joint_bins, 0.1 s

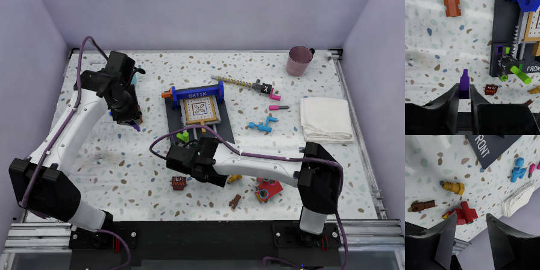R joints 70 102 80 -69 31 0, 181 -66 114, 47 -20 -86, 81 -29 51, 48. L joints -17 87 83 -65 -4 -27, 301 211 185, 38 -4 -93, 16 -98 10, 15. Camera -168 10 949, 48 0 -88, -1 -100 0

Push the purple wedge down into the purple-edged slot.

129 126 126 128 128 125 139 124 136 134 127 126 126 0
